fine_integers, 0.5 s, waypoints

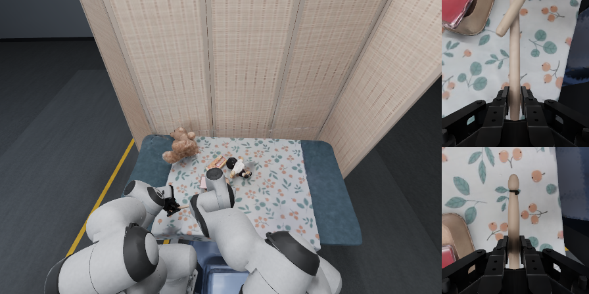R 295 54 136, -1 -3 -100, -97 24 0, 14. L 288 283 126, 10 -41 -91, -97 -25 0, 15. Camera -118 16 1150, 63 3 -78, 1 -100 -2
29499,5383,13586,19262,-24503,294,1445,28801,28259,12604,22361,-17362,4932,1478

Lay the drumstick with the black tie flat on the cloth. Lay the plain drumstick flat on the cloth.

29490,5254,13642,19223,-24529,435,40,27004,19809,6207,20014,-19578,4551,6
